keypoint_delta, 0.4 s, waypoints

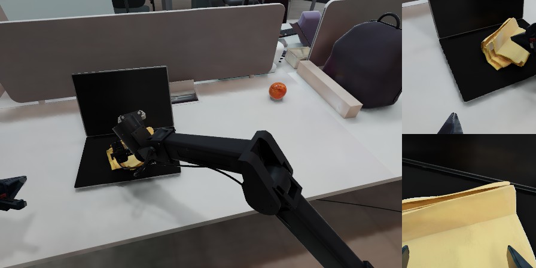R -197 524 516, -34 60 72, 90 -2 44, 82. L -403 429 307, 18 44 88, 98 -2 -20, 0. Camera 605, 0 68 73, 100 0 0

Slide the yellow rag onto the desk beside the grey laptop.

R531483526504526477514526482 L500500500500500500500500500
